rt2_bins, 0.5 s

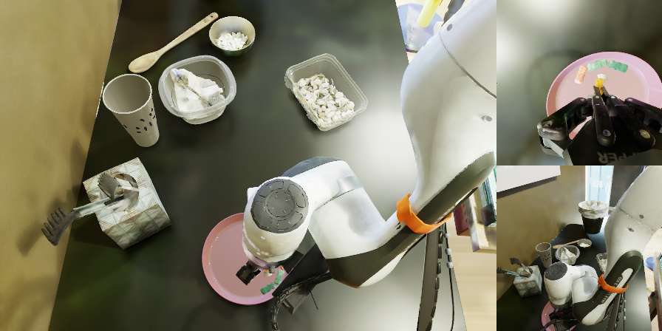R 526 356 22, 3 -2 -100, 62 78 0, 7. Camera 537 537 817, 4 -45 -89, -100 -8 0

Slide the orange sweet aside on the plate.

0 125 113 131 129 132 192 254
